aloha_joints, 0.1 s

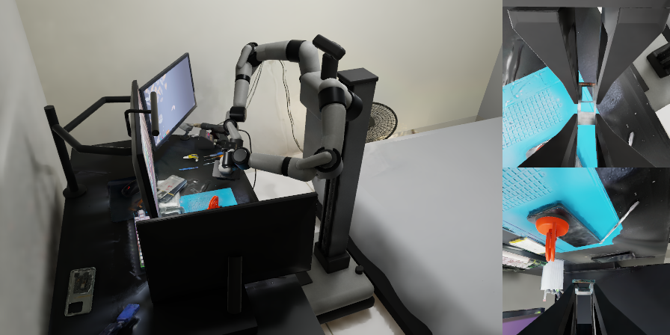R joints -72 49 -97 -112 -115 -11 -2, 371 -11 138, 35 61 -71, -86 50 1, 15. L joints -39 46 -48 -110 3 10 -77, 388 17 141, -30 -52 -80, -87 50 0, 14. Camera 765 1258 1070, -29 -77 -56, -94 35 0
[-0.683, 0.800, -0.844, -1.916, 0.053, 0.172, -1.345, 0.16, -1.254, 0.860, -1.689, -1.955, -2.008, -0.194, -0.034, 0.17]

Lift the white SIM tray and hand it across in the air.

[-0.683, 0.800, -0.844, -1.916, 0.053, 0.172, -1.345, 0.11, -1.254, 0.860, -1.688, -1.955, -2.008, -0.194, -0.034, 0.31]
